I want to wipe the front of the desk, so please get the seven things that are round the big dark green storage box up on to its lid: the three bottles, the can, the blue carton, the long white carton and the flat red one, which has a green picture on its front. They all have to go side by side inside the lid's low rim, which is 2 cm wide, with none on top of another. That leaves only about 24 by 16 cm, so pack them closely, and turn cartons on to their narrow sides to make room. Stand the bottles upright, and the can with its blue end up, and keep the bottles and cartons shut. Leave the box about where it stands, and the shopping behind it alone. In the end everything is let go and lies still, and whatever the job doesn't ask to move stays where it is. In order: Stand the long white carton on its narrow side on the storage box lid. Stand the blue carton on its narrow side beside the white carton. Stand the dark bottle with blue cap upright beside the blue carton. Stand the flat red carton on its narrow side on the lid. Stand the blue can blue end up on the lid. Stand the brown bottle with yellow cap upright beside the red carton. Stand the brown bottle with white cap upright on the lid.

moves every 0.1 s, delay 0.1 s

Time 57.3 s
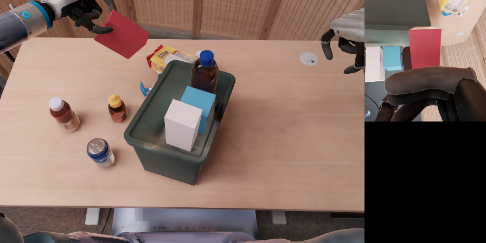C561 R582611348492598480453514587038e583524257 L459609377583555491519487597032e400546288

L534492512497504488490
L535497510497505489490
L537499508496505488490
L533500505497505489490
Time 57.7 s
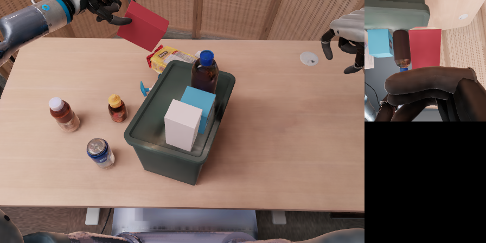C561 R582611348492598480453514587038e583524257 L471607382590540484521490597032e403552295

L533503502497505489490
L536507501495506488490
L533507499495506489490
L530512495496505491490
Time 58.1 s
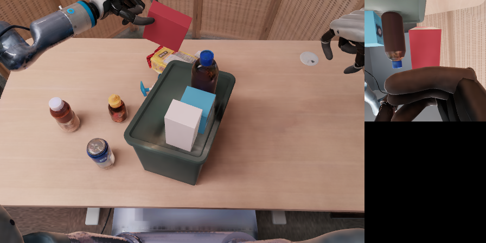C561 R582611348492598480453514587038e583524257 L484609383594523476526493596032e407561303

L531516493495505490490
L531516491495505489490
L527516489496505491490
L522515488496504492490
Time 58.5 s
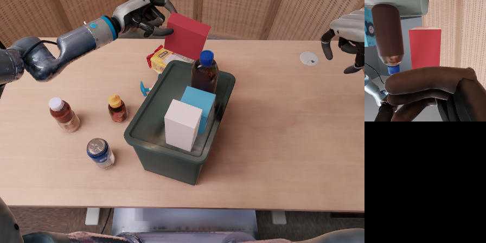C561 R582611348492598480453514587038e583524257 L494615380595509469531495595032e411571307

L518514489496503494490
L514512491497502495490
L511508493498502495490
L508506495498502496490
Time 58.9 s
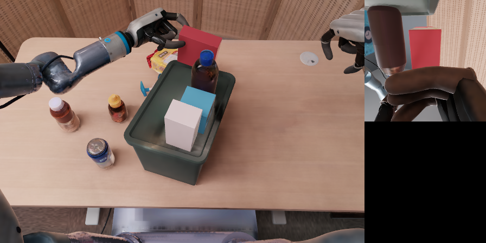C561 R582611348492598480453514587038e583524257 L501621377594500465535498594032e414578309

L507504495499501497490
L507503495
L506502496499501497490
L505502497498501498490
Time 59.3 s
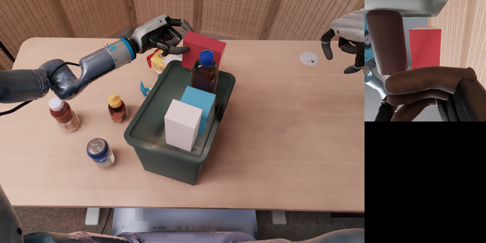C561 R582611348492598480453514587038e583524257 L503623375593497464536498593032e415581310

L505503496499501499490
L506502495
L504501497
L502498499
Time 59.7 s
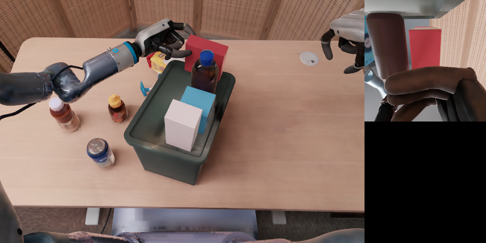C561 R582611348492598480453514587038e583524257 L505625373593496463537499593032e416583310

L501498500500500498490
L501498500
L501498500
L501498500
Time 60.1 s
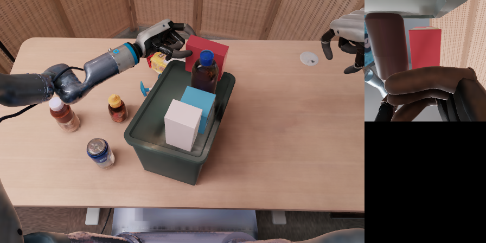C561 R582611348492598480453514587038e583524257 L505625373593494463537499593032e416584310

L501498500
hold
hold
hold
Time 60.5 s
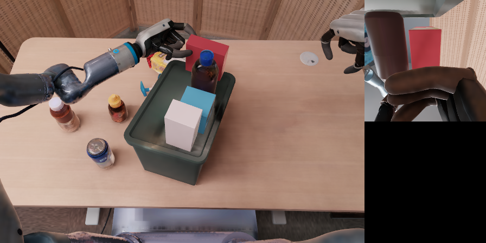C561 R582611348492598480453514587038e583524257 L505625373593494463537499593032e416584310

hold
L502501497
L503502495
L502503495500498500490
L500503497
L500503497
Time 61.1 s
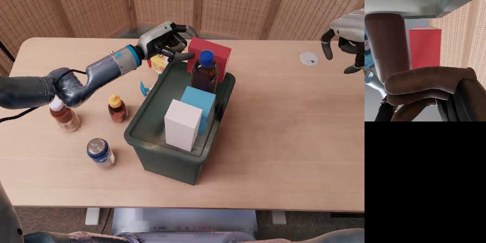C561 R582611348492598480453514587038e583524257 L506625371593495464536497593032e415584310

L500504498
L501505497
L501505496
L500506497
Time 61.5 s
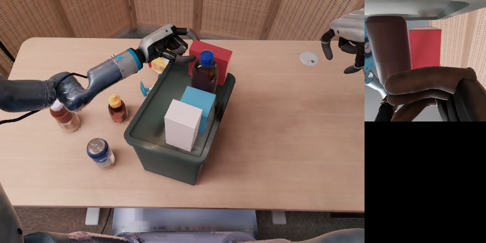C561 R582611348492598480453514587038e583524257 L507626370593494464536498593032e415585309

L500507499
L500506500
L499506500
L499506500
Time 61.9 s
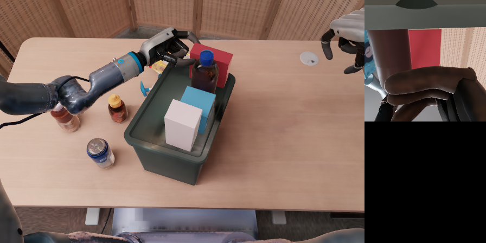C561 R582611348492598480453514587038e583524257 L507628370593494464535498593032e415587309

L499506500
L499506499
L499504499
L499503500
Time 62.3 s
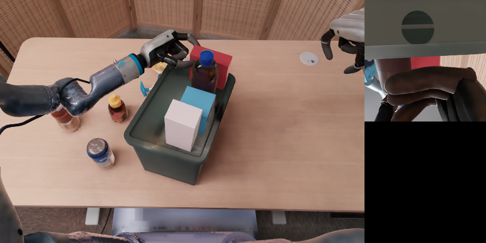C561 R582611348492598480453514587038e583524257 L507630369593494465535498593032e416588309

L499502500
hold
L499501500500500500522
L499501500500500500522
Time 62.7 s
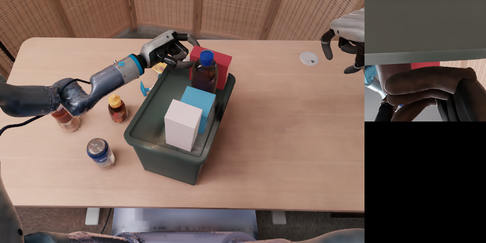C561 R582611348492598480453514587038e583524257 L507630370593494465535498594032e416588309

L499501500500500500516
L499502500499500500506
hold
hold
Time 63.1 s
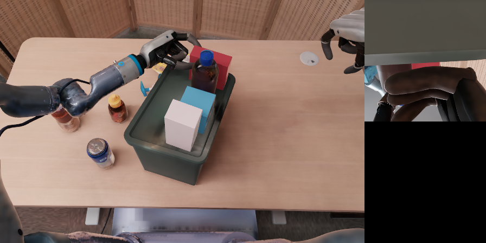C561 R582611348492598480453514587038e583524257 L507630370593493465535498594042e416588309

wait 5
L500491500
L500482500
L500472501
L500468501
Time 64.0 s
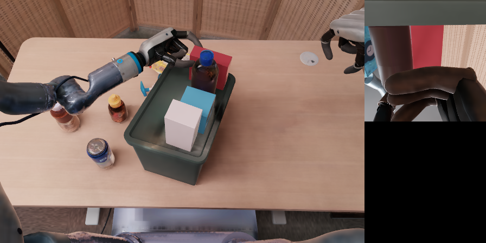C561 R582611348492598480453514587038e583524257 L507626369593493465535499594042e414585309

L500475501501500501540
L500483501502500501540
L500492500501500501526
L500495500501500501512
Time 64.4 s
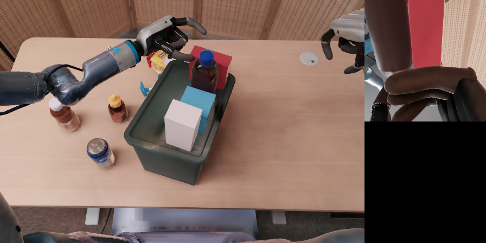C561 R582611348492598480453514587038e583524257 L507618369593495465535498594080e412578308

L494497498503500503507
L488496495504499505500
L477498491505498507500
L469499488506498508500
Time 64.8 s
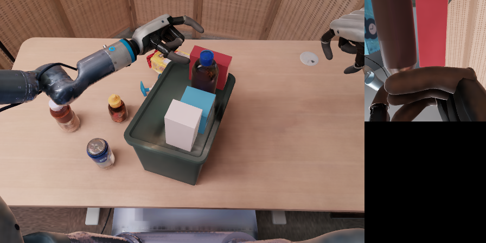C561 R582611348492598480453514587038e583524257 L503618367594502465535496593087e409575306

L466500488507498508500
L466502487507498509500
L466504486506498509500
L466504486506498509500
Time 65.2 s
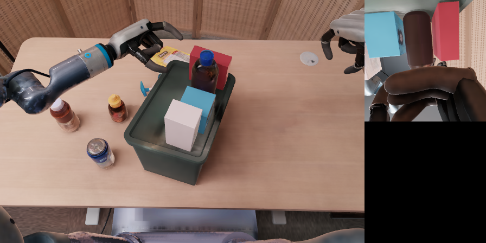C561 R582611348492598480453514587038e583524257 L490619362593517468534491594087e401569300

L479502492504499506500
L480504492504499507500
L474508487506499510500
L470509487506498510500
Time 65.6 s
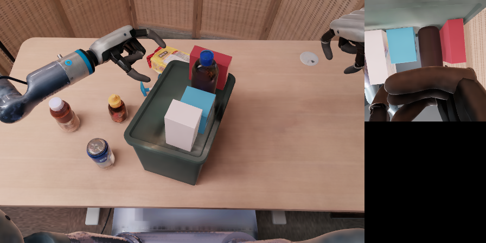C561 R582611348492598480453514587038e583524257 L480622357591530471534488593087e397564294

L471511487506498511500
L472514486506499512500
L476512489504499510500
L478514489504499511500
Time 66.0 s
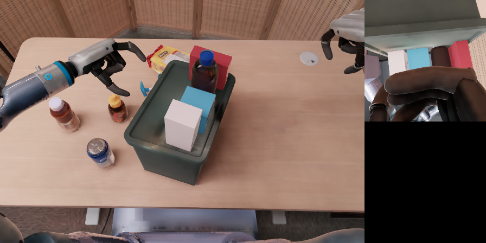C561 R582611348492598480453514587038e583524257 L469627352585547476534486593087e393560288

L477518488505499513500
L480516489503499510500
L481518490503499509500
L480522489504500512500
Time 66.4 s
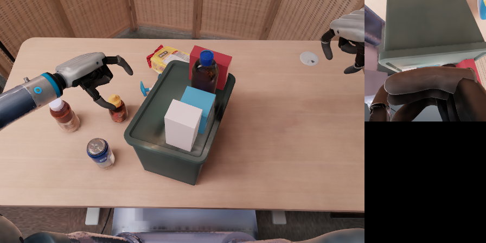C561 R582611348492598480453514587039e583524257 L460635348576562480536486592087e391558284

L483521490502500511500
L484522490502500510500
L483526490503500511500
L484526489502500511500
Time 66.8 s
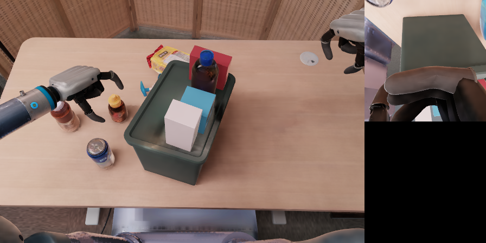C561 R582611348492598480453514587039e583524257 L452645344563576483539487591087e389560282

L486526490501501510500
L485528489501501510500
L484530489501501511500
L491518493500500506500
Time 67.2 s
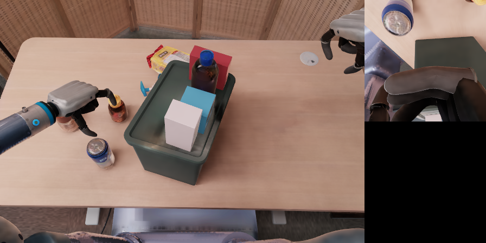C561 R582611348492598480453514587039e583524257 L446656339549586485543491590087e388564281

L491518494501500506500
L488523493502501509500
L488524491500501508500
L491519493500501506500
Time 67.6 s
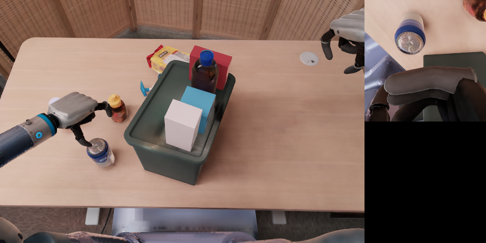C561 R582611348492598480453514587039e583524257 L441665336538591486546495589087e387568281

L494511496500500503500
L495508497501500503500
L494509498502501505500
L495509497500501504500
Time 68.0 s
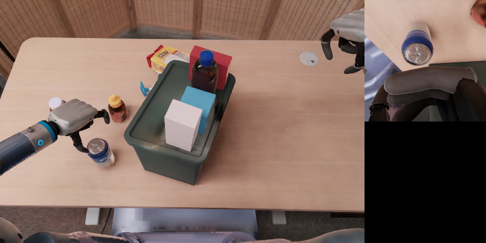C561 R582611348492598480453514587039e583524257 L438670334532594486547497588087e386571281

L496507497500500503500
L496506498501500503500
L498505498500500503500
L497504499500501503500
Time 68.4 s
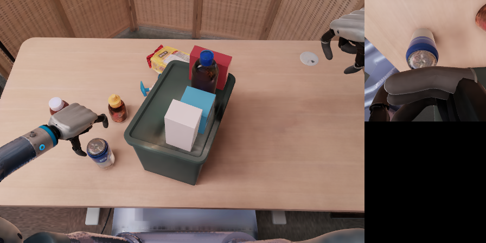C561 R582611348492598480453514587039e583524257 L436673333527595487548499588087e386572281

L498504499500501502500
L498504499501501502500
L499503499
hold
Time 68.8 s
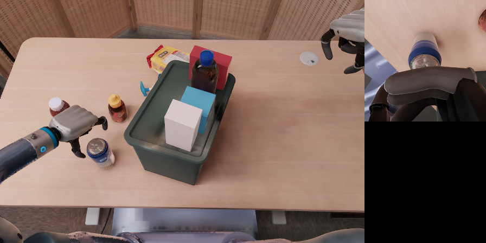C561 R582611348492598480453514587039e583524257 L435675333523596487549500587087e386573281

hold
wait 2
L500509501
L500518500
L501515499
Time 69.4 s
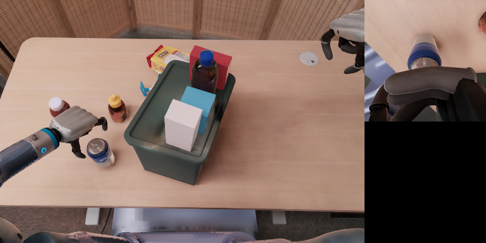C561 R582611348492598480453514587039e583524257 L435677333523596487549500587087e386575281

L501512499
L501512500
L501513499
L501507500
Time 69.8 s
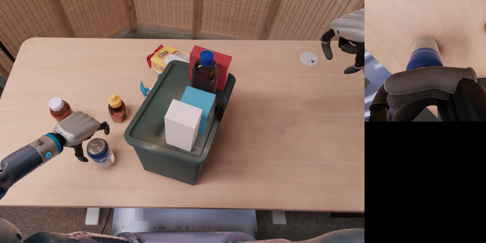C561 R582611348492598480453514587039e583524257 L435683333523596487549500587087e386581281

L500505500
L500506500
L500507500
L501506500
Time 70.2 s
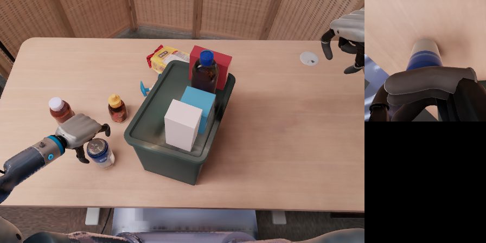C561 R582611348492598480453514587039e583524257 L435686333523596487549500587087e387584282

L501506500
L501507500
L500504500
L500501500500500500460
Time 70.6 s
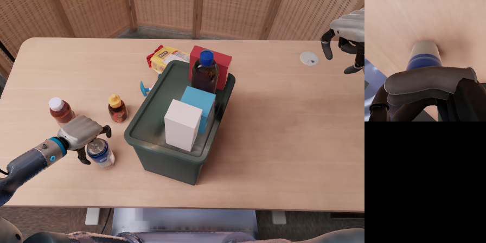C561 R582611348492598480453514587039e583524257 L435688333523596487549500587087e387586282

L500500500500500500460
L500500500500499500460
L500500500500499500460
L500500500500500500460
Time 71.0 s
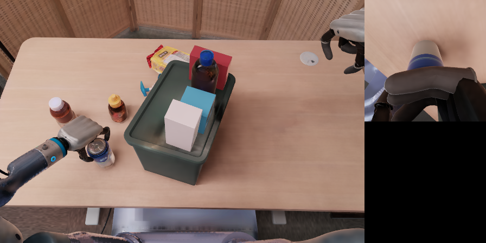C561 R582611348492598480453514587039e583524257 L435688333523596487549500587064e387586282

L500500500500500500460
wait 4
L500492500
L500483500
L499471504
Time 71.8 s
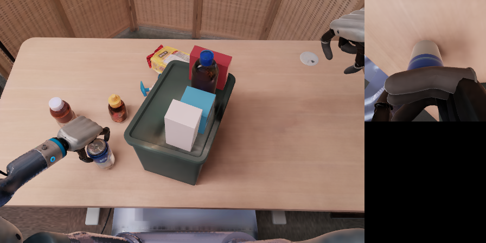C561 R582611348492598480453514587039e583524257 L435687332523596486549501587064e387584281

L499465506502502500490
L500455510503505500490
L500448512504506500490
L502443514506508501490
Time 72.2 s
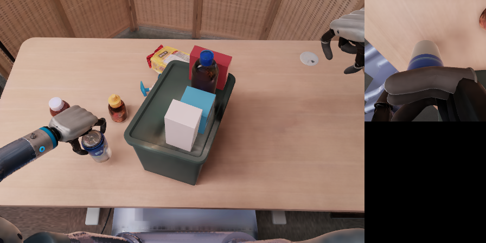C561 R582611348492598480453514587039e583524257 L436672333524596486552499586064e387570281

L503442512505508501490
L507442509505509502490
L508442508505509502490
L512443505504510501490
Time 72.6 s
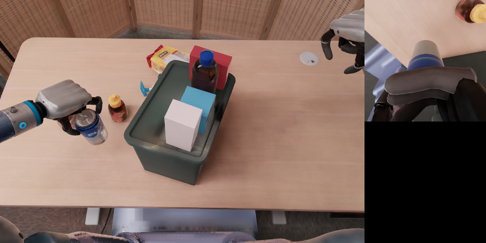C561 R582611348492598480453514587039e583524257 L438650336523597488560495580064e391551278

L514444504504510502490
L521446502503511503490
L525448500502511503490
L532453497502512502490
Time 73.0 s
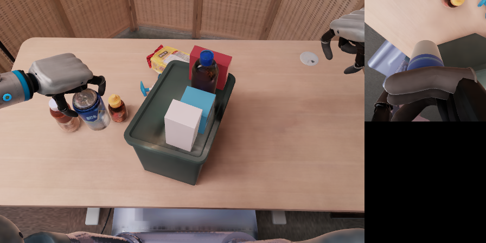C561 R582611348492598480453514587039e583524257 L445628336521597486570495571064e399535272

L536458495501512502490
L538473494500511502490
L536486495500509502490
L531493494499507501490
